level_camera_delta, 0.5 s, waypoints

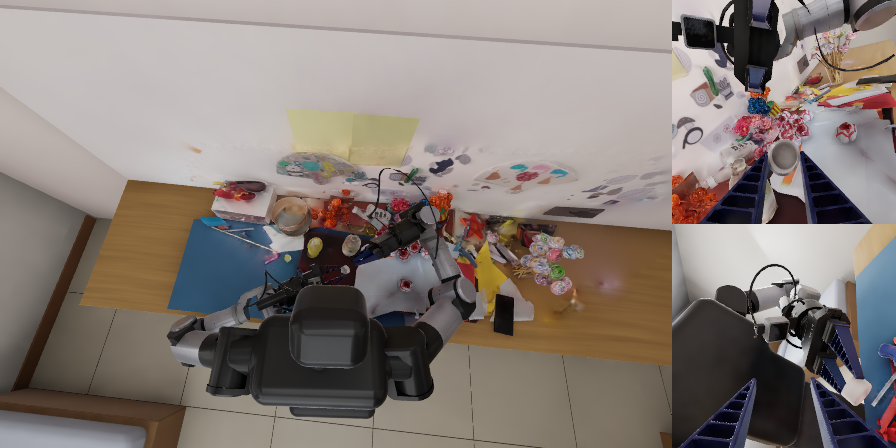R 57 945 208, -89 0 -45, -21 89 41, 51. L 16 1031 193, 92 7 38, 35 29 -89, 31. Camera 1244, -1 94 34, 100 1 0

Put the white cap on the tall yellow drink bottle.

R500500500500500500499 L498437496535513460493
